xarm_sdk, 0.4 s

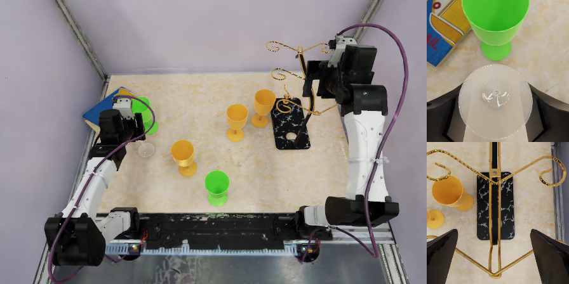R 364 -322 356, 83 0 -55, 0 -100 0, 86. L 338 305 170, 86 0 -50, 0 -100 -1, 57. Camera -162 -15 954, 48 3 -87, 1 -100 -3
right.set_servo_cartesian([364.2, -321.9, 355.7, -179.9, -56.3, 0.0])
right.set_gripper_position(839)
left.set_servo_cartesian([337.6, 304.8, 169.9, -178.6, -59.7, -1.5])
left.set_gripper_position(554)

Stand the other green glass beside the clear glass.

right.set_servo_cartesian([364.1, -321.9, 355.5, -180.0, -56.3, 0.1])
right.set_gripper_position(850)
left.set_servo_cartesian([334.4, 304.6, 169.3, -178.8, -59.2, -1.3])
left.set_gripper_position(741)
